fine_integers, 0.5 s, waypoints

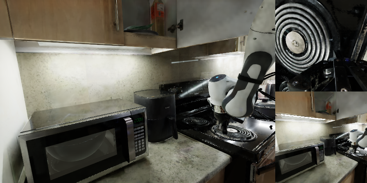R 450 -303 93, 3 -41 -91, -8 91 -41, 0. Camera 163 485 455, 80 -58 -15, -59 -81 -5
44960,-30318,9347,-1314,30548,-6581,31

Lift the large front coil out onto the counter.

44592,-30310,8533,-1368,30504,-6440,34
